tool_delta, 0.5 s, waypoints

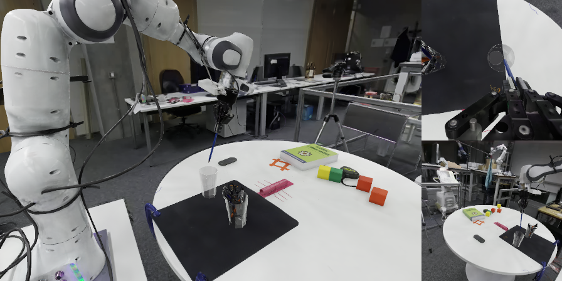R 21 288 843, -27 96 -1, -43 -11 89, 7. Camera 590, -1 37 93, 100 2 0

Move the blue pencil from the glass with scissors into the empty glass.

R481491580500500500493
